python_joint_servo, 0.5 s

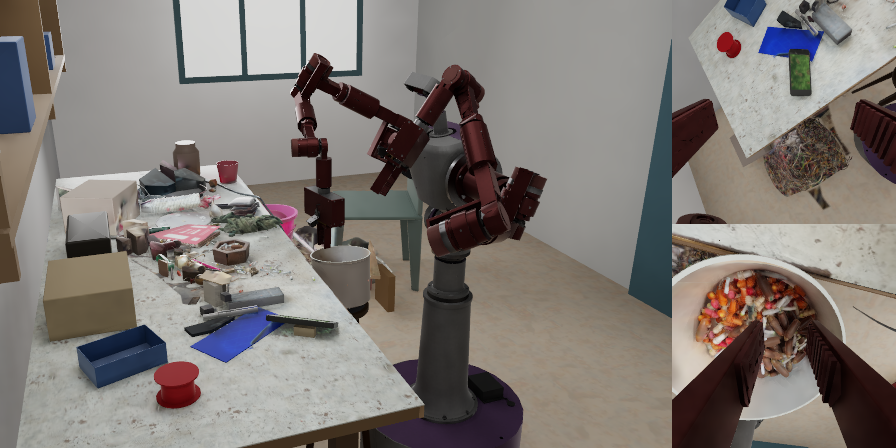R joints 39 89 -20 -88 119 73 65, 369 -58 62, 0 0 -100, 21 -98 0, 28. L joints -33 51 -46 -115 -98 127 -37, 380 376 359, 56 -2 -83, -52 -78 -34, 92. Camera 962 1676 790, -32 -88 -34, -94 34 0
right.servo_j([0.676, 1.558, -0.354, -1.532, 2.081, 1.282, 1.142])
right.gripper.move(0.028)
left.servo_j([-0.579, 0.885, -0.802, -2.015, -1.717, 2.218, -0.642])
left.gripper.move(0.092)

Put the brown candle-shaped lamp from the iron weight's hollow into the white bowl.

right.servo_j([0.656, 1.526, -0.438, -1.353, 1.984, 1.254, 1.152])
left.servo_j([-0.578, 0.882, -0.804, -2.010, -1.713, 2.219, -0.633])
